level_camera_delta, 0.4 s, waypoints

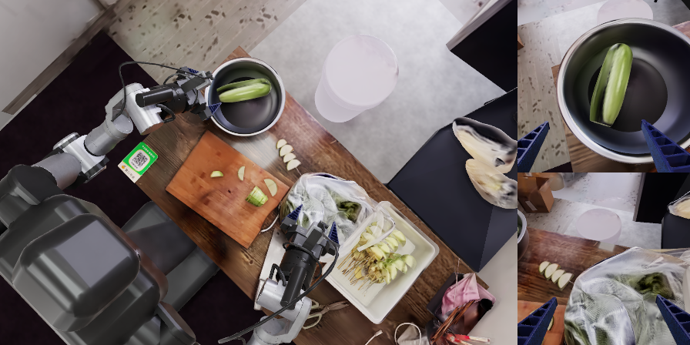R 165 1093 -57, 38 57 73, 88 1 -47, 103. L -151 1166 331, 59 71 39, 47 10 -88, 100. Camera 1325, 0 100 6, 100 0 0

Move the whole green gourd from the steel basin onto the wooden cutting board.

L584569521499521526494
